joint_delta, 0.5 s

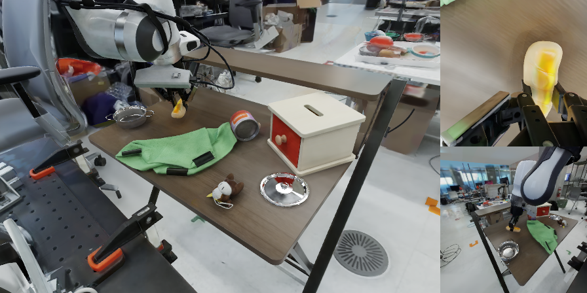R joints 4 56 14 -98 -17 167 -13, 662 243 38, 20 18 -96, -65 76 1, 27. Camera 275 -385 393, 53 62 -58, 73 -68 -6

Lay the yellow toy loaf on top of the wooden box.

R456400534433499454487473
